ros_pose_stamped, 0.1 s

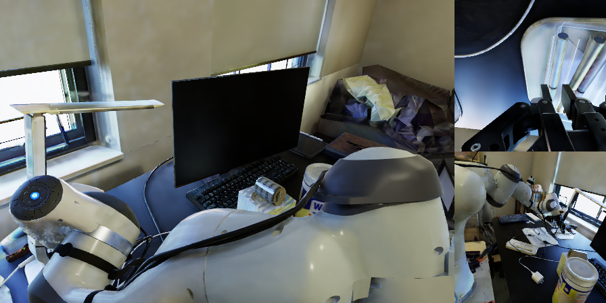R 762 288 52, 38 -34 -86, 31 92 -22, 19. Camera 235 516 616, 50 -72 -48, -80 -60 7
pose: {position: {x: 0.7619, y: 0.2875, z: 0.0521}, orientation: {x: 0.129, y: 0.956, z: -0.146, w: 0.221}}
gripper: {position: 0.0189}

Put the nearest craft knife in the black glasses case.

pose: {position: {x: 0.7591, y: 0.2882, z: 0.0523}, orientation: {x: 0.127, y: 0.956, z: -0.148, w: 0.219}}
gripper: {position: 0.0184}
